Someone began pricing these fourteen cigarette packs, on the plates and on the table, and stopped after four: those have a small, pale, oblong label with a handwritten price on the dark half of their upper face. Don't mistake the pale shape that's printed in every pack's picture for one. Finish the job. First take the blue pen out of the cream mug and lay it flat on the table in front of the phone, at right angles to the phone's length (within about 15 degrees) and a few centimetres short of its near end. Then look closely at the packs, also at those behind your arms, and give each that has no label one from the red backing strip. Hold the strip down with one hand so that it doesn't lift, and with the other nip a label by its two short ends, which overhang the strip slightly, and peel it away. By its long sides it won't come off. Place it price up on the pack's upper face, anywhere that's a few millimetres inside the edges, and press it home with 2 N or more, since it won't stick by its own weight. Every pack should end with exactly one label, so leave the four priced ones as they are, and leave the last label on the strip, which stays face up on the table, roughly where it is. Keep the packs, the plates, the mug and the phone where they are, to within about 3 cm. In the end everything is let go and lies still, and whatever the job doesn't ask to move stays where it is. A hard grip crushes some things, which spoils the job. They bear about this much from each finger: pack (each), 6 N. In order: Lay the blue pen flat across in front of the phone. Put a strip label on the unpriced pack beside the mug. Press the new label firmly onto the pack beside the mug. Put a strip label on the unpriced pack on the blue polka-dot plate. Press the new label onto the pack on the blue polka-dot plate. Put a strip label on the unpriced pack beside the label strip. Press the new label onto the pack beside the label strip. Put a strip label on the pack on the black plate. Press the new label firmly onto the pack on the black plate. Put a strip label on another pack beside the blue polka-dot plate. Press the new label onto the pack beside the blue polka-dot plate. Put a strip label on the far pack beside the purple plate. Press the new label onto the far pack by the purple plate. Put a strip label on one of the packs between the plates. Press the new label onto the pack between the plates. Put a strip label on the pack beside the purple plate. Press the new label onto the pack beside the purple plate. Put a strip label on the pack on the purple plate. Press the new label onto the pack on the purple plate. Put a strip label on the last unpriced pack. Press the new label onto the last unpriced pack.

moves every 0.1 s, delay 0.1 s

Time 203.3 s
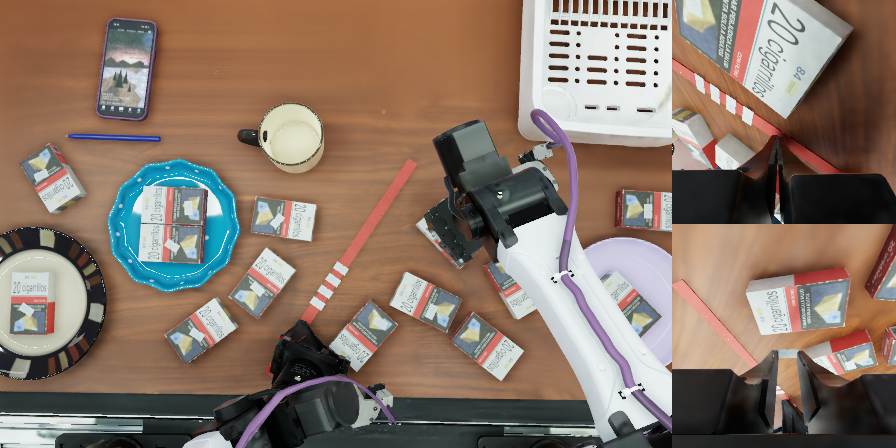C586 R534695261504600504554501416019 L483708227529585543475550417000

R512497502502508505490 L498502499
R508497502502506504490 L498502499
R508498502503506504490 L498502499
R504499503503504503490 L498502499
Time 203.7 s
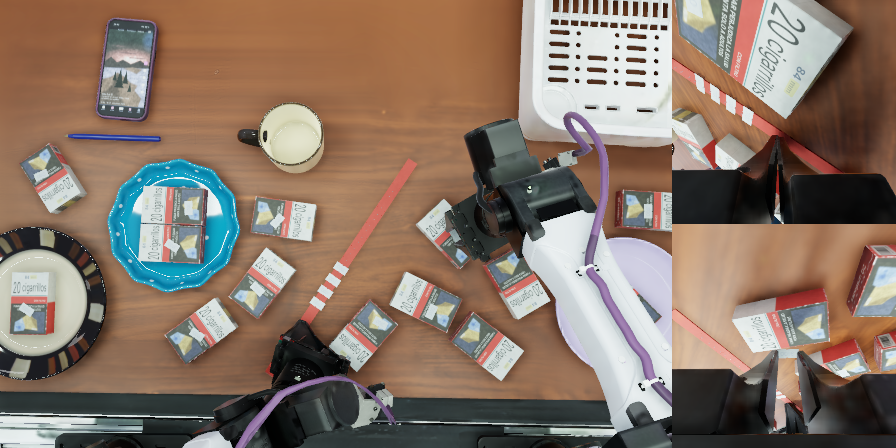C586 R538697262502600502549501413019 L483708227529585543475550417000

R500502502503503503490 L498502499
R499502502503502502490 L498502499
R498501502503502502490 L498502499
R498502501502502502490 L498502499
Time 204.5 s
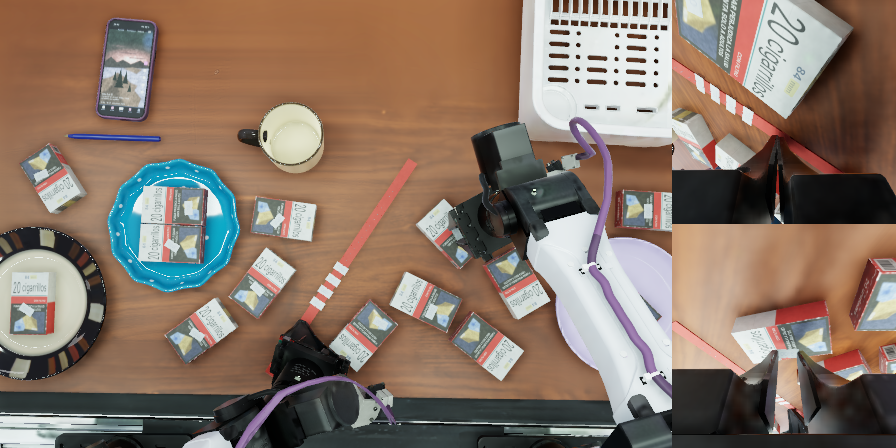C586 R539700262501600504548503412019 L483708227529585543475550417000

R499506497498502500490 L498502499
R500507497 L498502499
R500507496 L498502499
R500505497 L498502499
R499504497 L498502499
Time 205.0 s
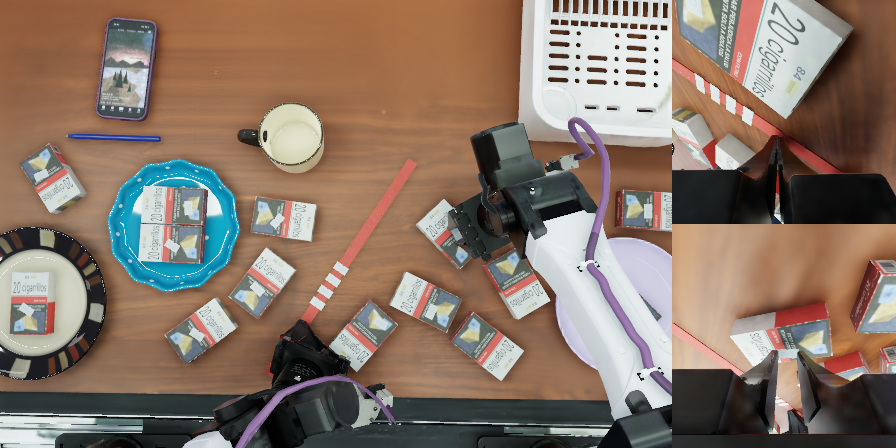C586 R539701262501600503548502412019 L483708227529585543475550417000

R499503498 L498502499
R499503498 L498502499
R499503498 L498502499
R499503498 L498502499
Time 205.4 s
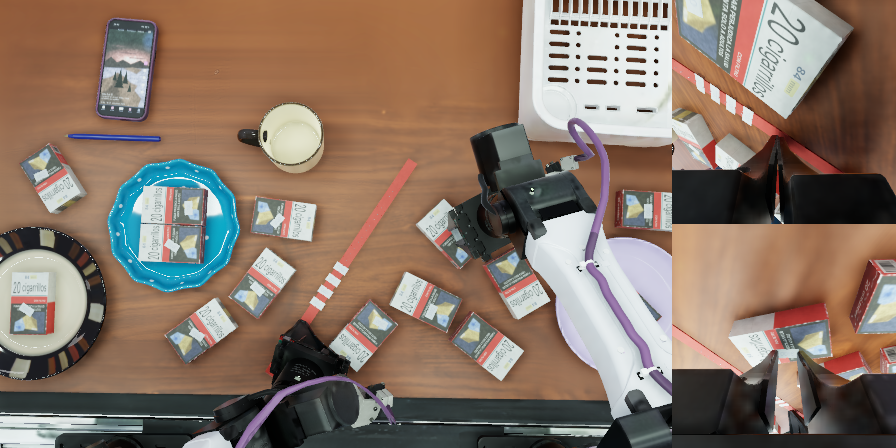C586 R539702262501600503547502412019 L483708227529585543475550417000

R499502498 L498502499
L498502499
L498502499
L498502499
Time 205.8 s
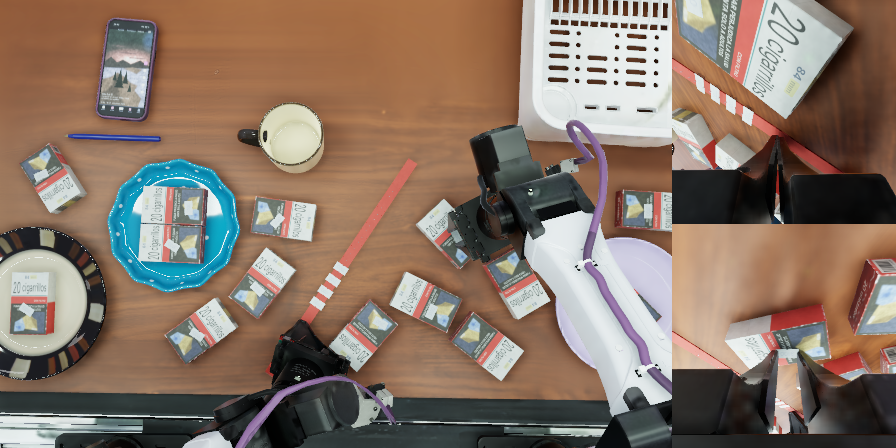C586 R539702261501600502546502411019 L483708227529585543475550417000

L498502499
L498502499
R500499500500499500514 L498502499
R500499500499499500511 L498502499
R500495501501499501509 L498502499
R499491502502499501500 L498502499
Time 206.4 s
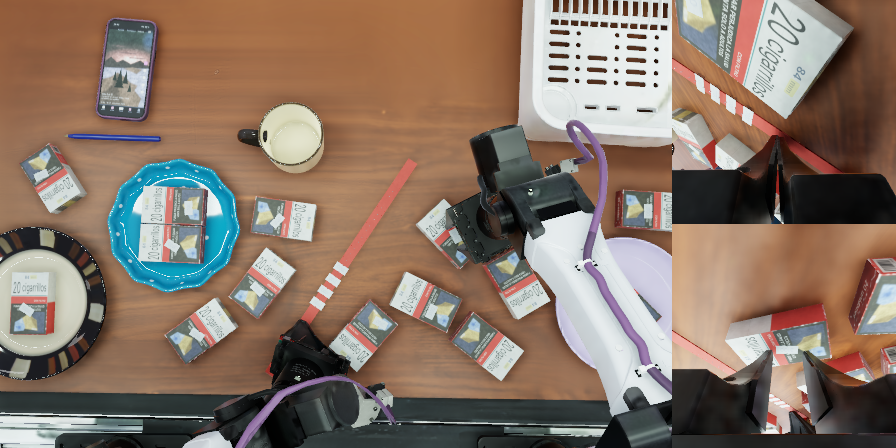C586 R539702261501600502546502411030 L483708227529585543475550417000

R499491502 L498502499
R500491502 L498502499
R500491502 L498502499
R500491502 L498502499
R500491502 L498502499
R500491503 L498502499
R500492502 L498502499
R500492503 L498502499
R500492503 L498502499
R500493503 L498502499
R500495503 L498502499
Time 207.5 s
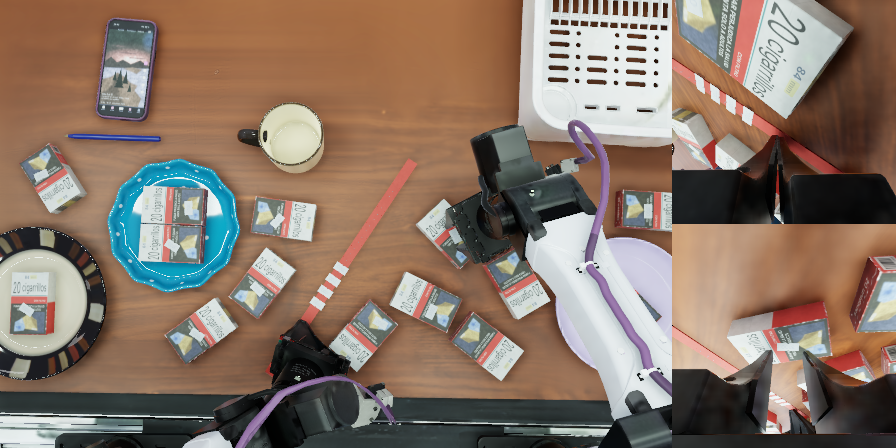C586 R539701262500600504546503411030 L483708227529585543476550417000

R500497502 L498502499
L498502499
L498502499
L498502499
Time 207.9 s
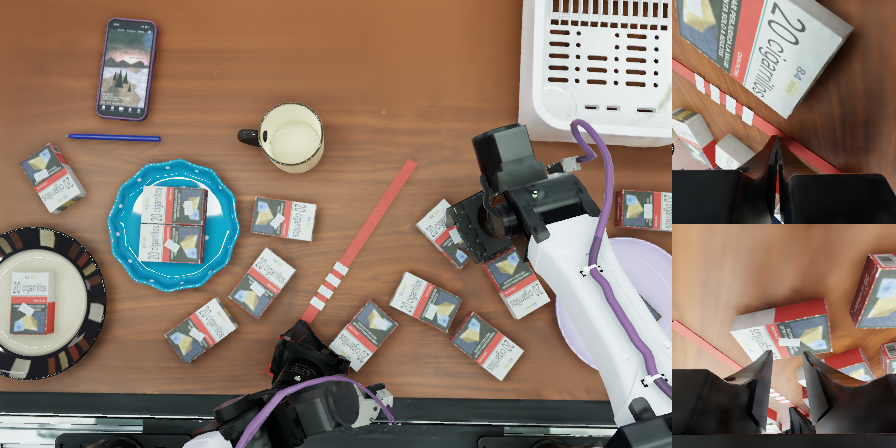C586 R539700262500600504547503412030 L483708228529585543476550417000

R501502502501500500470 L498502499
R502503504501500500470 L498502499
R502506503500500500481 L498502499
R502509502 L498502499
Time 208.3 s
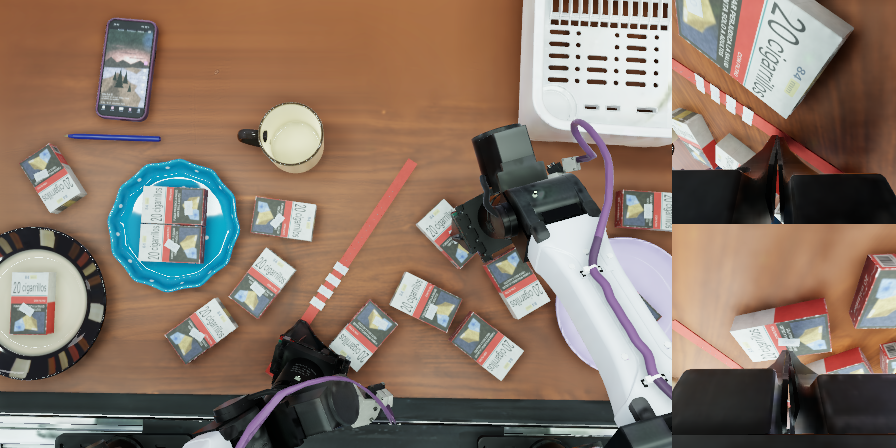C586 R539700262500600504547503412000 L483708228529585543476550417000

R501511500498501499500 L498502499
R500514499 L498502499
R501516497496501499500 L498502499
R501516497496501499500 L498502499
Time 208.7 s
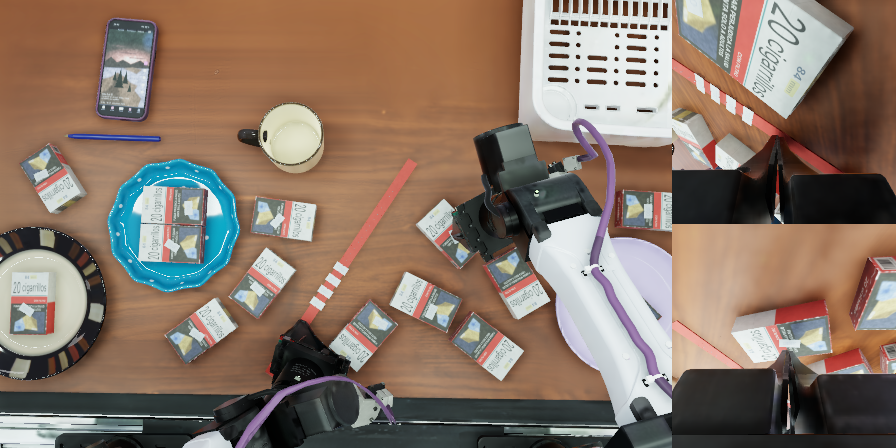C586 R539700262500600505547504412000 L483708228529585543476550417000

R501516497497501499500 L498502499
R501516497497501499500 L498502499
R501516497496501499500 L498502499
R501516496496501499500 L498502499
R501516496496501499500 L498502499
R501514497497501499500 L498502499
R501510497 L498502499
R501506497 L498502499
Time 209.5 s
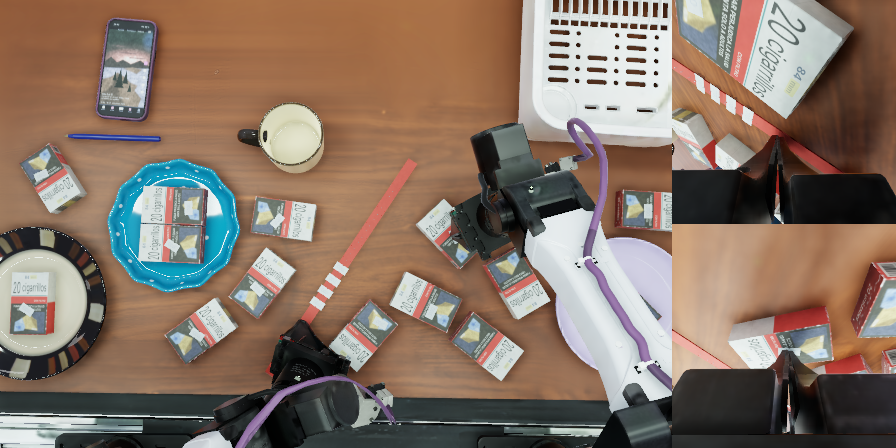C586 R539703262500600502547502412000 L483708228529585543476550417000

R500503497 L498502499
R500502497 L498502499
R501502497 L498502499
R501502497 L498502499
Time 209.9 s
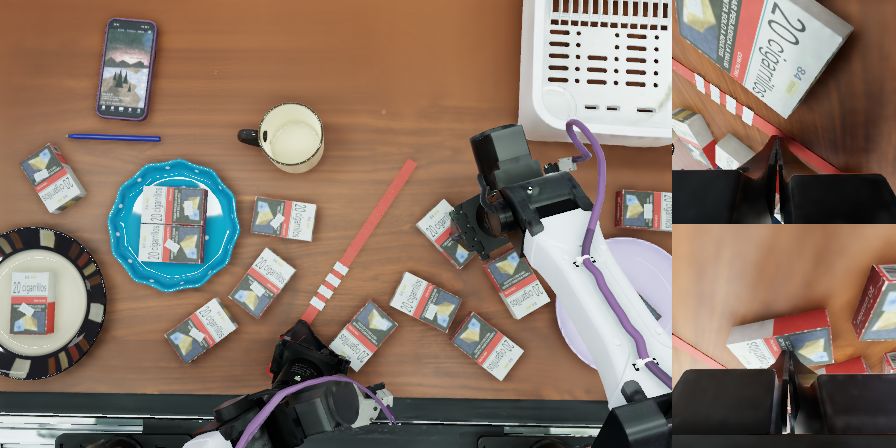C586 R539703262500600502547502412000 L483708228529585543476550417000

R501502497 L498502499
R500501497 L498502499
R501501498 L498502499
R501501498 L498502499
R501501498 L498502499
R501501498 L498502499
R501501498 L498502499
R500491500502499500500 L498502499
R499482503505499501500 L498502499
R499470503506499501500 L498502499
R499458504506499501500 L498502499
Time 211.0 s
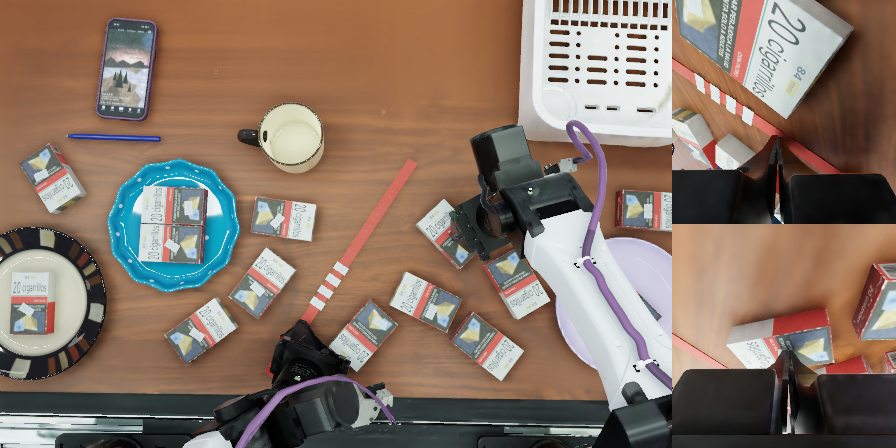C586 R539703262500600503546503411000 L483708228529585543476550417000

R495453504506498501500 L498502499
R491450506507497501500 L498502499
R478455504509493500500 L498502499
R467462500509490499500 L498502499
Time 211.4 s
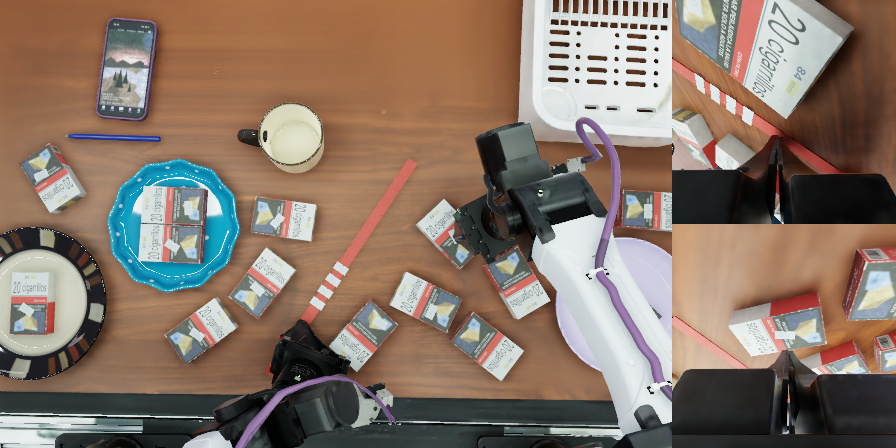C586 R538696261500600504547503412000 L483708228529585543476550417000

R458470495508487498500 L498502499
R455474496509486498500 L498502499
R458477499509487498500 L498502499
R458481500510488497500 L498502499
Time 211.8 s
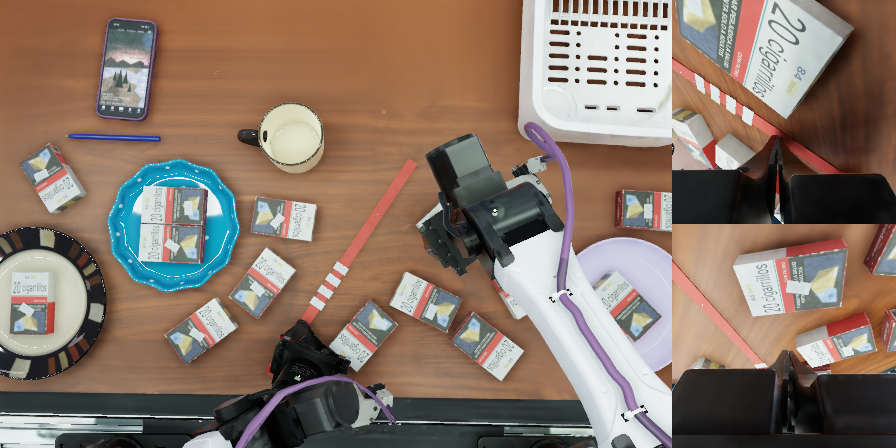C586 R527693256501600505558503419000 L483708228529585543476550417000

R458484501509488497500 L498502499
R457490500508488497500 L498502499
R458495500507488496500 L498502499
R458498499507488496500 L498502499
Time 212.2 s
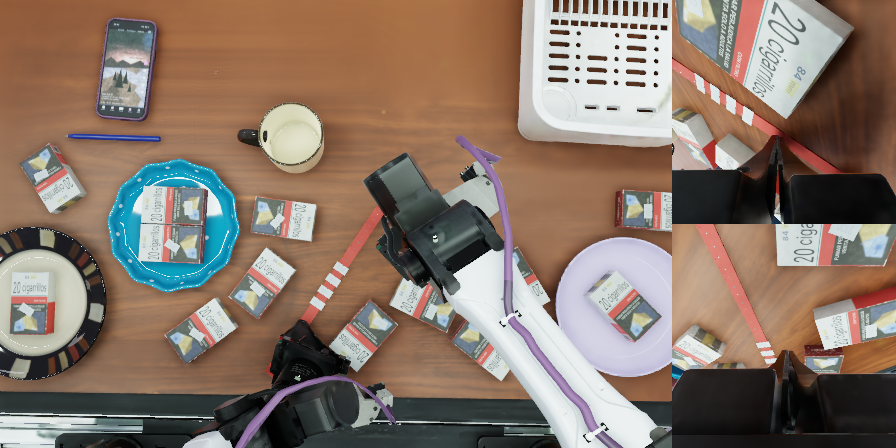C586 R512692253502600509571505429000 L483708228529585543476550417000

R460500500508488497500 L498502499
R463500502508490498500 L498502499
R470499505508492499500 L498502499
R474498510508494500500 L498502499
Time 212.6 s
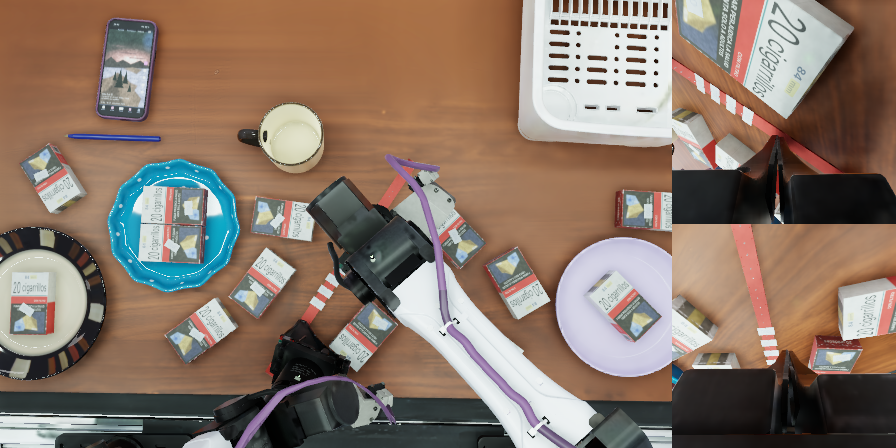C586 R503697248506599510579502438000 L483708228529585543476550417000

R476497512508495501500 L498502499
R478497512508496501500 L498502499
R481495511508496501500 L498502499
R483495511508497502500 L498502499
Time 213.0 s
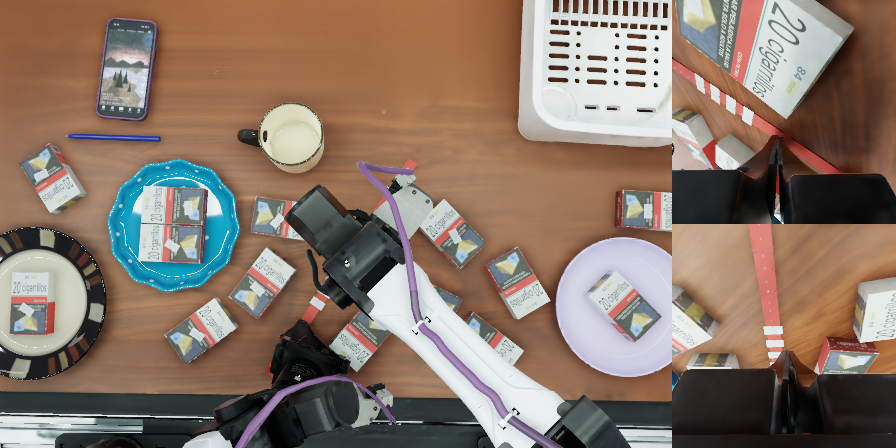C586 R499700248507599512581501441000 L483708228529585543476550417000

R484494512508497502500 L498502499
R485496512507498502500 L498502499
R487496511506498502500 L498502499
R488497510506498502500 L498502499
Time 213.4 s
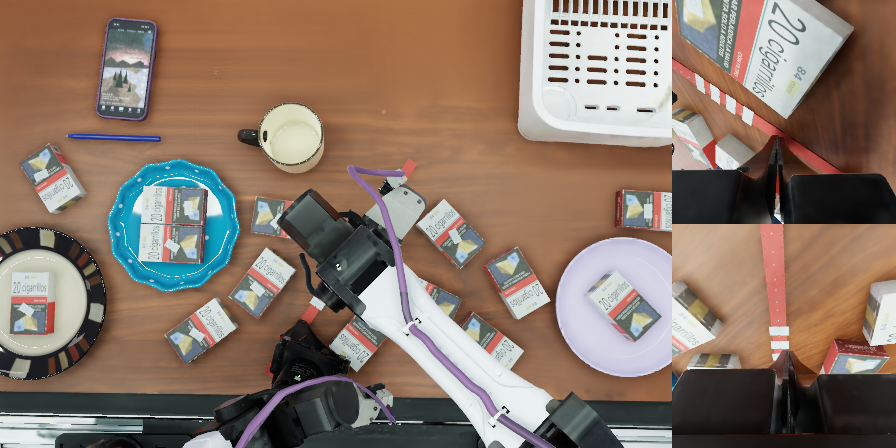C586 R498701248506599513582502442000 L483708228529585543476550417000

R489497510506498502500 L498502499
R490496510506498502500 L498502499
R492496508505498501500 L498502499
R493496507505498500500 L498502499
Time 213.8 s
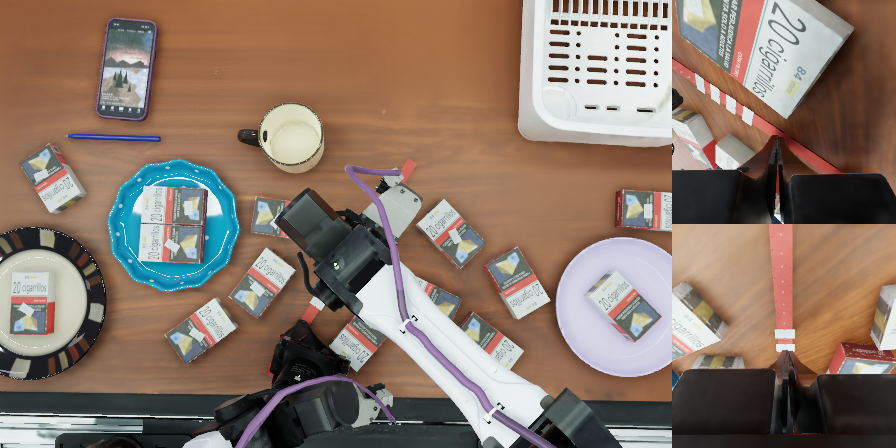C586 R497702249505599514582504442000 L483708228529585543476550417000

R494495506504498500500 L498502499
R494495506504498500500 L498502499
R494495506504498500500 L498502499
R494494506504499501500 L498502499
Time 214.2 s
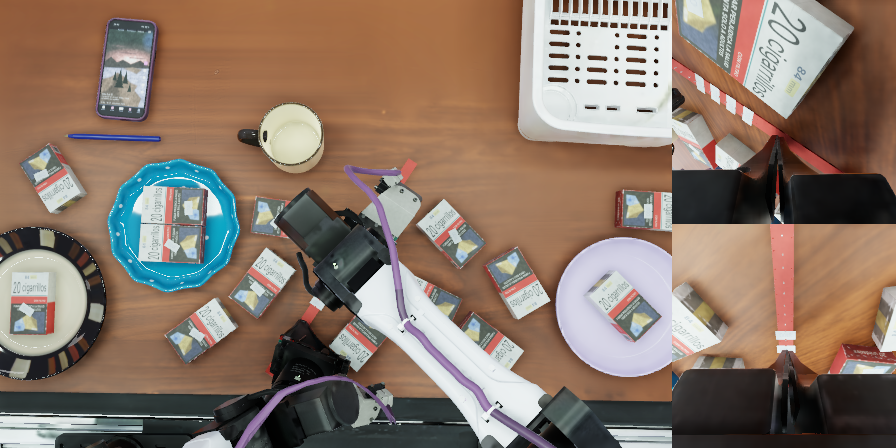C586 R497702249506599515582504443000 L483708228529585543476550417000

R494494506504499501500 L498502499
R495494506503500501500 L498502499
R496494505 L498502499
R497496503 L498502499
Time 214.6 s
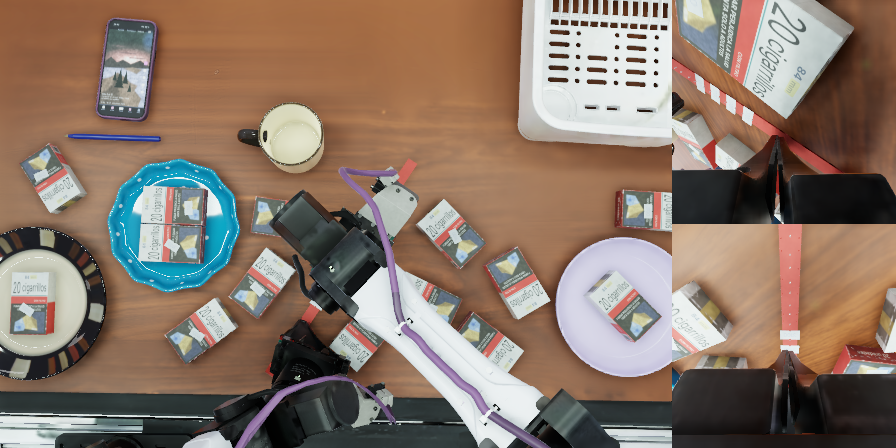C586 R495701251505598518582506444000 L483708228529585543476550417000

L498502499
L498502498
R501501498 L498502499
L498502499
L498502499
L498502499
L498502499
L498502499
L498502499
L498502499
R502506500499499500535 L498502499
R502512501499499499535 L498502499
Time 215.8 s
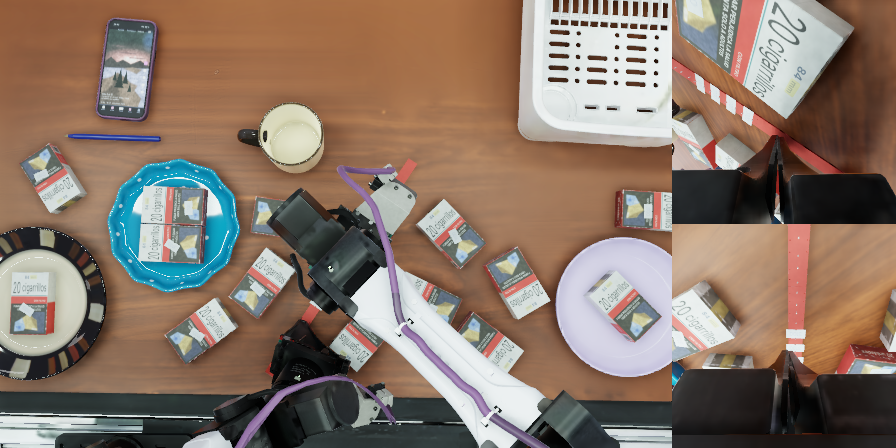C586 R495700251505598519582507444005 L483708228529585543476550417000

R502512501499499499529 L498502499
R503515500498499498500 L498502499
R504515499497499498500 L498502499
R505514498497499498500 L498502499
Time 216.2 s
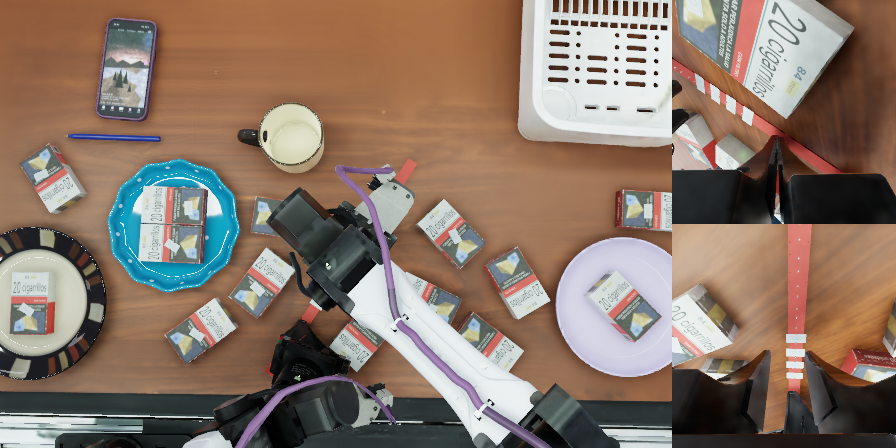C586 R495703251506598517582505444034 L483708228529585543476550417000

R504512499 L498502499
R504511499498500498500 L498502499
R504511499 L498502499
R504511498 L498502499
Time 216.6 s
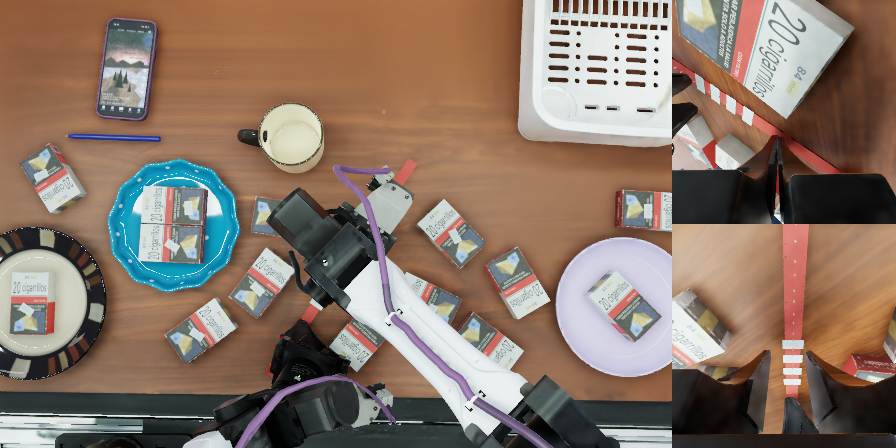C586 R495706251508598516583503444034 L483708228529585543476550417000

R504510499498500499500 L498502499
R504509499 L498502499
R504509499498500499500 L498502499
R503507499 L498502499
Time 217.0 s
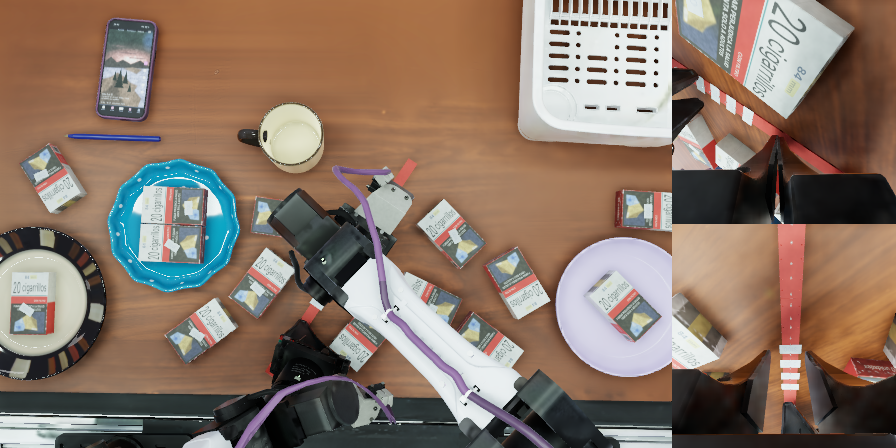C586 R496707250509598515583501444034 L483708228529585543476550417000

R503506499 L498502499
R503505500 L498502498
R503504500 L498502499
R503504500 L498502499
R503504500 L498502498
R502503499 L498502499
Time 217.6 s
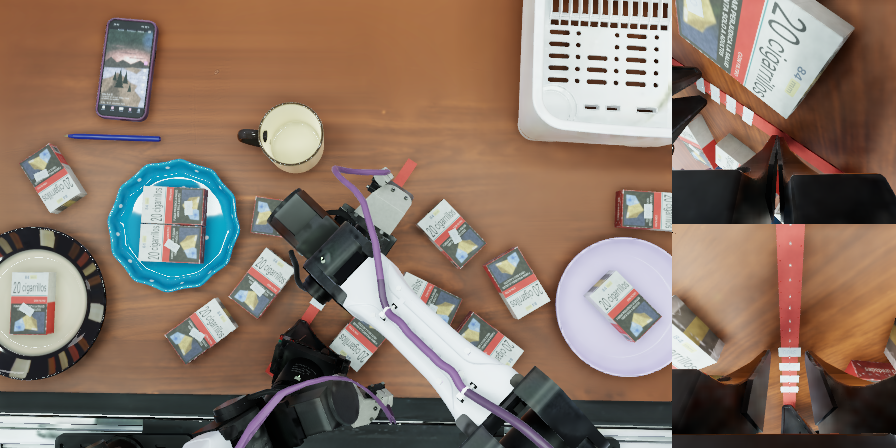C586 R496708250509599515583501444034 L483708228529585543476550417000

R501502499 L498502499
L498502499
L498502499
L498502499
L498502498
L498502499
R500500500500500500475 L498502499
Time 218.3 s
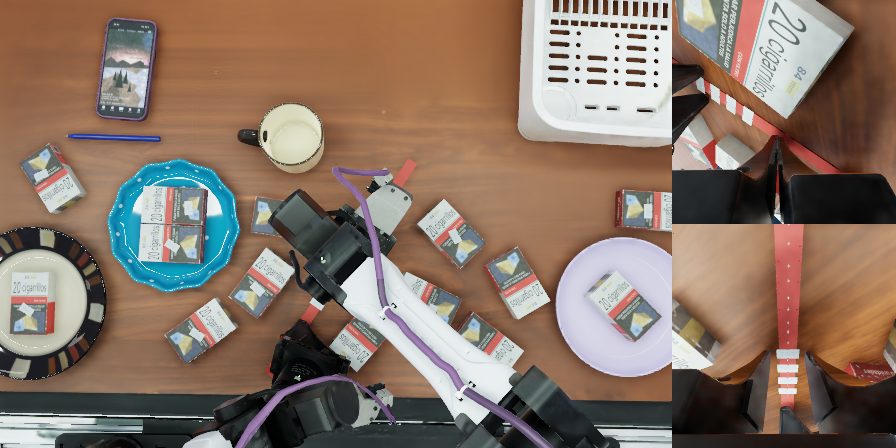C586 R496709250509599514583500444034 L483708228529585543476550417000

R500500500500500500475 L498502499
R500500500500500500482 L498502498
R500500500500500500491 L498502498
R500498501500500501491 L498502498
